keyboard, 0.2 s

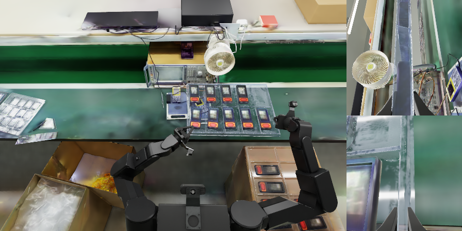R 501 912 589, -16 69 71, 97 23 -1, 10. L 70 923 548, 78 -3 63, 0 100 4, 14. Camera 1860, -2 83 56, 100 3 0

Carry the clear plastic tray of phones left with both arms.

R> a28 r1 w6 q2 x10 L> a27 r1 s6 q2 x14
